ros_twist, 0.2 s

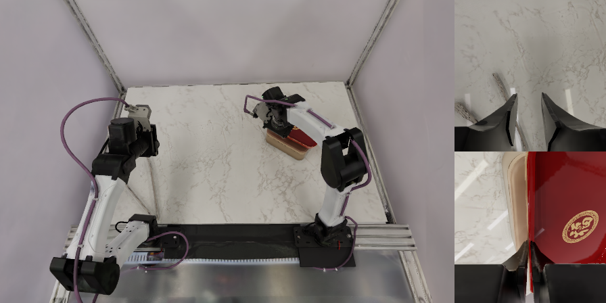R 370 -196 113, 34 -6 -94, 77 -56 31, 3. L 265 279 233, 80 -8 -59, -9 -100 0, 29. Camera -190 -5 945, 50 4 -86, 0 -100 -4

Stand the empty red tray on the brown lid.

right_twist: {linear: {x: 0.002, y: 0.001, z: -0.071}, angular: {x: 0.01, y: -0.04, z: 0.00}}
right_gripper: {position: 0.000}
left_twist: {linear: {x: 0.000, y: 0.000, z: 0.000}, angular: {x: 0.00, y: 0.00, z: 0.00}}
left_gripper: {position: 0.030}
